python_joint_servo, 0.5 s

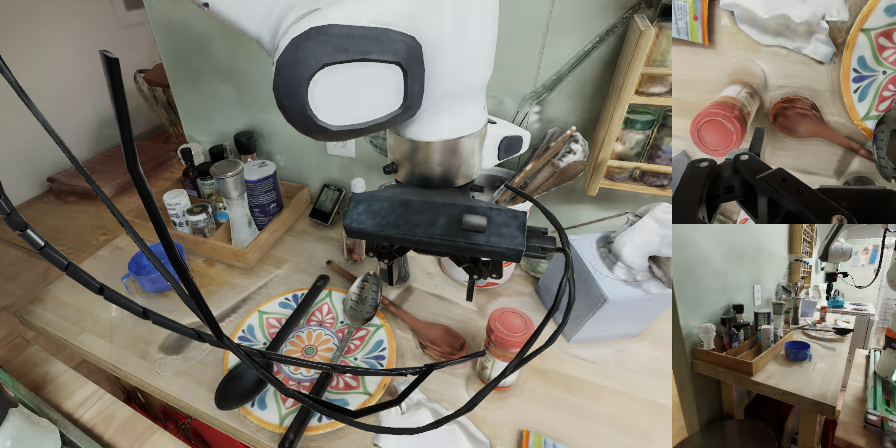R joints -33 10 -18 -120 6 132 -63, 374 -448 175, 2 -3 -100, -13 99 -4, 88. Camera 35 -540 528, 68 44 -58, 49 -87 -8
arm.servo_j([-0.570, 0.172, -0.314, -2.089, 0.109, 2.303, -1.101])
arm.gripper.move(0.088)

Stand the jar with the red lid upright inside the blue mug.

arm.servo_j([-0.645, 0.424, -0.303, -1.723, 0.184, 2.135, -1.197])
